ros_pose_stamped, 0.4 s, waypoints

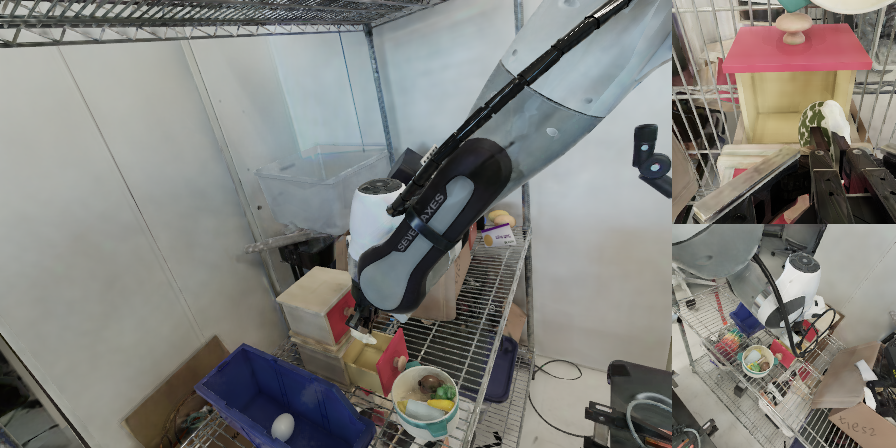R 746 -54 144, 32 0 -95, -5 100 -1, 9. Camera 349 346 615, 66 -66 -36, -75 -61 -25
pose: {position: {x: 0.7457, y: -0.0539, z: 0.1440}, orientation: {x: -0.027, y: 0.986, z: -0.003, w: 0.164}}
gripper: {position: 0.0094}

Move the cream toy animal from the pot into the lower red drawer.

pose: {position: {x: 0.7659, y: -0.0508, z: 0.0983}, orientation: {x: -0.035, y: 0.985, z: 0.007, w: 0.169}}
gripper: {position: 0.0000}
